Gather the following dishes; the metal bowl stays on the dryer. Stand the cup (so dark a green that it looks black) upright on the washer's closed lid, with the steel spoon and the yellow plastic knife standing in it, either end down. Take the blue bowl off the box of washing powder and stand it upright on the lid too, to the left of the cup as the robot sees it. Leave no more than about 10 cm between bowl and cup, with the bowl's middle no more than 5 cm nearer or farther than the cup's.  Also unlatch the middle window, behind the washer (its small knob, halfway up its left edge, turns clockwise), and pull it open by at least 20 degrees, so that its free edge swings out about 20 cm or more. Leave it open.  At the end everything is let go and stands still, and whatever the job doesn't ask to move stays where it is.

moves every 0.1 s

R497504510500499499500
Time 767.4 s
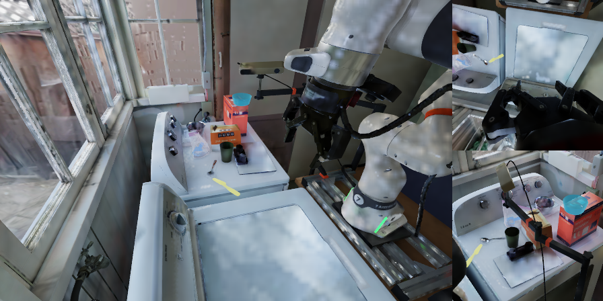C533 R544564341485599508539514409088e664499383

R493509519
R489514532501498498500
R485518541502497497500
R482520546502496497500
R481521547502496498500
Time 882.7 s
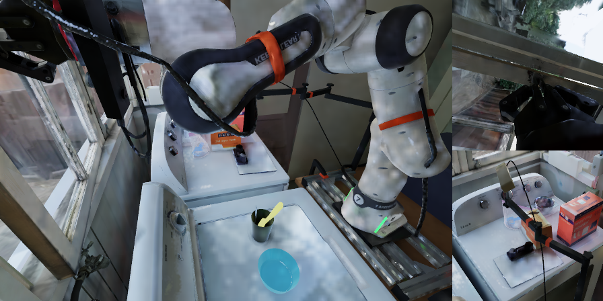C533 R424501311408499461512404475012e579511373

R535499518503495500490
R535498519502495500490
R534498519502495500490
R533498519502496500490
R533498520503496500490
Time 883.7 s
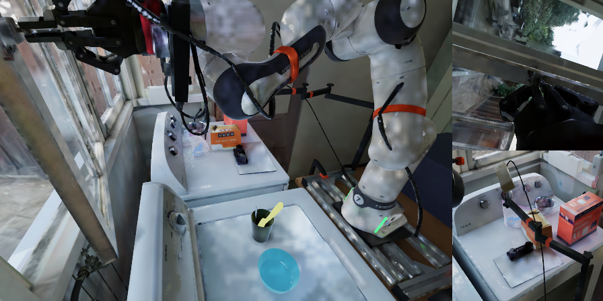C533 R443501321414500450514404475012e591506395

R526497519501494501490e515506540
R519496515500496501490
R517496514500496500490
R515496512500496500490e508509531
R515496512501497500490
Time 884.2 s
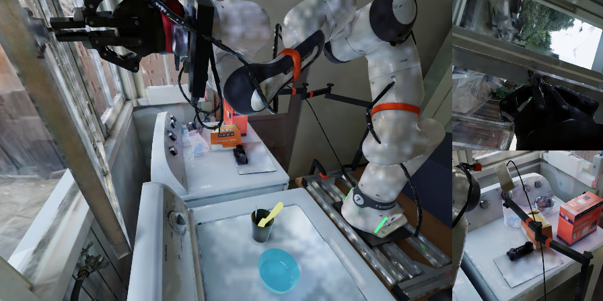C533 R448501325416500446516404476012e594507403

R514496512501497500490
R514496511502497501490
R513496511502497501490
R511496510503498501490
R510496509503498502490
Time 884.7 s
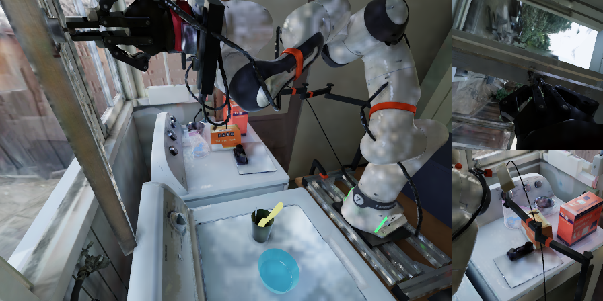C533 R452501327418500443515404478012e596509410

R510496509503498502490
R510496509503498502490
R509496509503498502490
R508496508503499502490
R507496507503499502490
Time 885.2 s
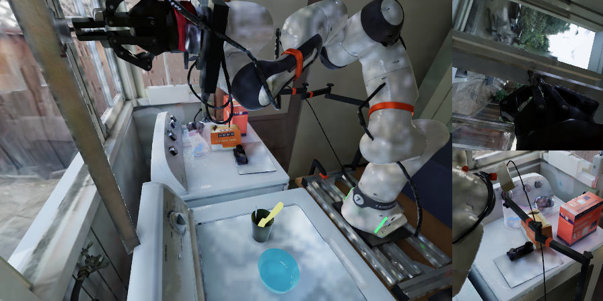C533 R453501328419500442516404478012e596511413

R506496506503499502490
R506496506503500502490
R506496506503500502490
R505496505503500501490e505503509
R504496504e504503508
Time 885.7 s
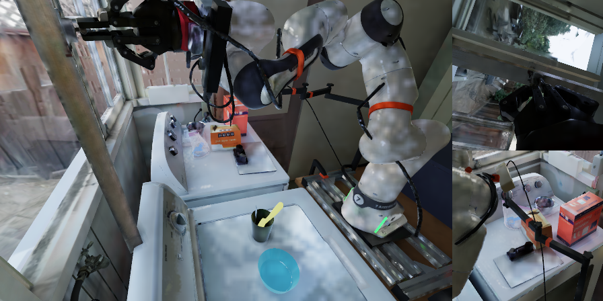C533 R454502329419500442517404476012e597511414

R502496503
R500496501
R498496500
R497496499
R497496499
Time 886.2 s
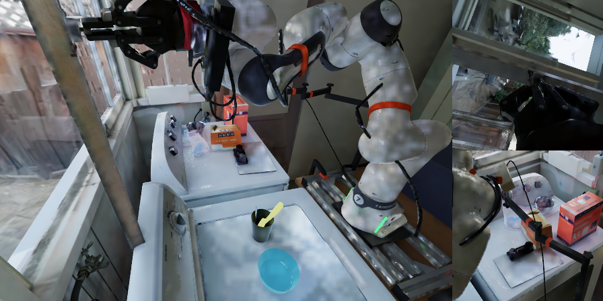C533 R455502330419501441517405475012e598512416

R498496499
R498496499
R498496500
R498496500
R498496500500500501519
